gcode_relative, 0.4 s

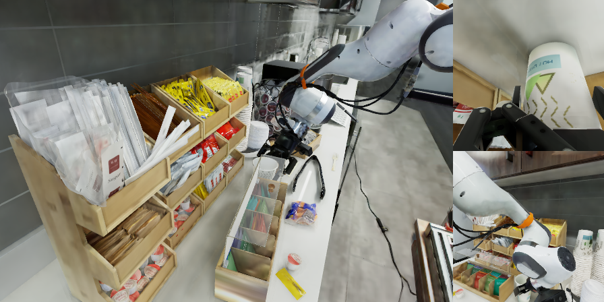R 609 -108 56, 24 61 -75, -93 37 0, 78. Camera 376 625 559, 42 -77 -48, -87 -50 5

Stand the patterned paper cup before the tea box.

G91 G1 X0.3 Y0.3 Z5.2 A0.0 B-0.2 C0.0 S79.4
